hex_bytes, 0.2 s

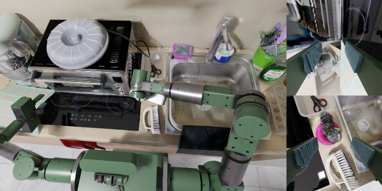R 17 766 349, 22 89 41, 92 -5 -40, 70. L -558 753 325, 8 52 85, -12 86 -51, 46. Camera 891, -4 91 41, 100 5 0

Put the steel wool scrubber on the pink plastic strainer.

done
